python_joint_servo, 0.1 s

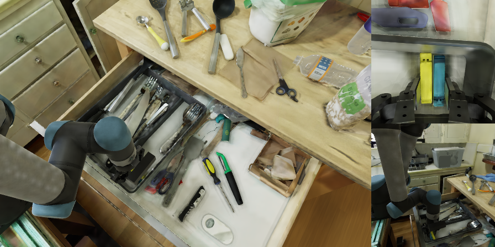R joints -233 -60 149 -177 -93 31, 286 -178 -168, -5 0 -100, -99 -10 5, 29. Camera 232 -451 612, 35 29 -89, 64 -76 1
arm.servo_j([-4.071, -1.043, 2.597, -3.095, -1.616, 0.540])
arm.gripper.move(0.029)

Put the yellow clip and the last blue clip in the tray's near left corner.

arm.servo_j([-4.071, -1.046, 2.599, -3.095, -1.616, 0.540])
arm.gripper.move(0.000)
